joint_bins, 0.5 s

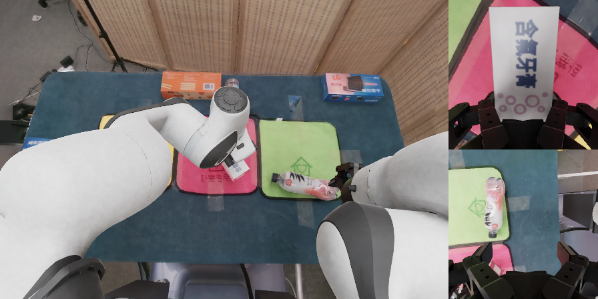R joints -1 -40 -1 -153 0 114 46, 335 -257 302, 1 1 -100, -100 4 -1, 85. L joints -16 23 -11 -121 11 144 63, 522 -11 80, 3 3 -100, -61 79 1, 56. Camera 245 -22 833, 35 2 -94, 8 -100 1

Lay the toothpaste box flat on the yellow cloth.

128 128 128 128 128 128 128 255 127 128 128 129 128 126 127 46
